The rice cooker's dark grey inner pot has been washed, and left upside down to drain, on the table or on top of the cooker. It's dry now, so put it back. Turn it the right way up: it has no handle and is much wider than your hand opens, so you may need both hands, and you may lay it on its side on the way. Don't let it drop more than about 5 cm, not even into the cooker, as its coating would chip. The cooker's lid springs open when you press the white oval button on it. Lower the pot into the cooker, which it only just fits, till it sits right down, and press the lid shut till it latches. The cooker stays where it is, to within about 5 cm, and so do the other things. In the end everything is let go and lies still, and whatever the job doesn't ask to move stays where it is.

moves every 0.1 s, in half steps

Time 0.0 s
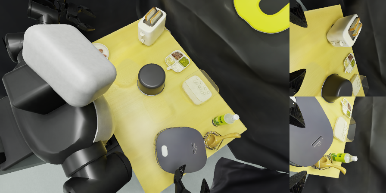C573 R556679216548558566581500441093e444659188 L425681423580560502504498400092e368659339

R489502507497492500500e496492489
R462510526490474500500e483468464
R422520551483454502500e470438434
R386530566481440505500e467414419
R365534567485436509500e472404418
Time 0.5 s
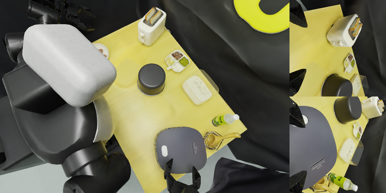C573 R539682228524565572596495473093e440647176 L425681423580560502504498400092e368659339

R368530557493444512500e483412434
R405520535496464512500e492440458
R456510514498486506500e497472480
R488502503
hold
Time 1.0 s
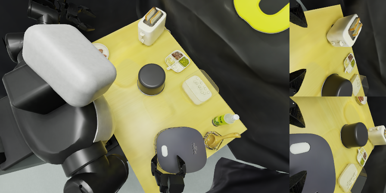C573 R524685234505568573600500493093e437636168 L425681423580560502504498400092e368659339

hold
hold
R497504500502498501460
R499506502502498501460
R500510500499500502460
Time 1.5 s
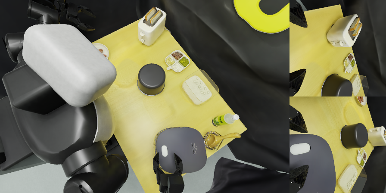C573 R524686234504568574600500494072e437636167 L425681423580560502504498400092e368659339

R500508500500500500460
R500508500500500500460e504486488
R501510498500500500460e505484486
R497510498499500502467
R497510498500500503482
